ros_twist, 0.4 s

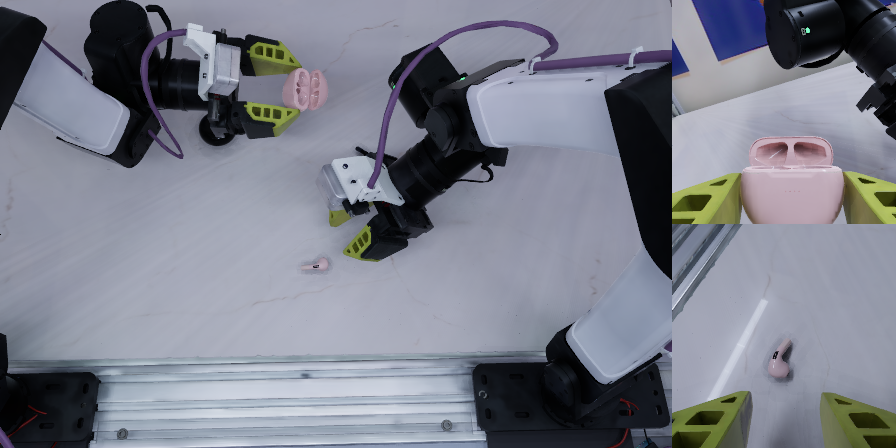R 178 -68 52, -31 70 -65, 92 38 -3, 36. L 332 -11 117, -6 -100 -3, -96 6 -27, 50. Camera -98 -51 706, 41 -1 -91, -2 -100 0

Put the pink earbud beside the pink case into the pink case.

right_twist: {linear: {x: -0.013, y: 0.000, z: -0.017}, angular: {x: 0.05, y: 0.04, z: 0.08}}
right_gripper: {position: 0.036}
left_twist: {linear: {x: 0.000, y: 0.000, z: 0.000}, angular: {x: 0.00, y: 0.00, z: 0.00}}
left_gripper: {position: 0.008}
